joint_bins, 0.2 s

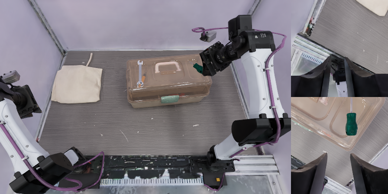R joints 0 94 113 -81 -18 -32, 338 -269 302, 45 31 -84, 60 -80 2, 51. L joints 40 66 86 -83 4 9, 164 433 278, 39 22 -89, 50 -87 0, 30. Camera -112 -5 864, 49 1 -87, -1 -100 -1

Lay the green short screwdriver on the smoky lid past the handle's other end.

128 129 129 128 128 128 145 128 128 128 128 128 128 83
